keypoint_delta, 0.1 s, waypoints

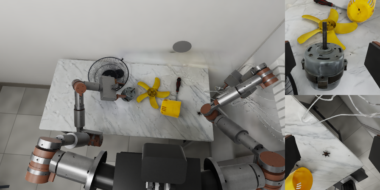R 530 1027 454, -2 100 3, 66 3 -75, 72. L -113 1098 491, 83 54 11, 16 -4 -99, 72. Camera 1246, 1 92 39, 100 -1 0

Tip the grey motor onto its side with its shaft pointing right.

R499498501502501497497500504 L499500500500501501503495502
